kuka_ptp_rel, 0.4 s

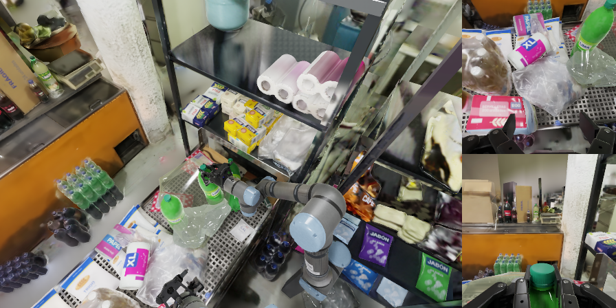R joints 86 -70 115 -214 -85 -1, 713 -135 330, 98 3 -19, 3 -100 0, 32. L joints 72 -127 112 -103 -81 -15, 374 313 418, 49 1 -87, -1 -100 -1, 88. Camera 178 274 1341, 38 -45 -81, -76 -65 0

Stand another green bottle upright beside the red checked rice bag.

R: PTP_REL {A1 0.62, A2 1.45, A3 -4.23, A4 2.22, A5 -0.64, A6 0.06}
R: GRIP(0.5)
L: GRIP(87.6)
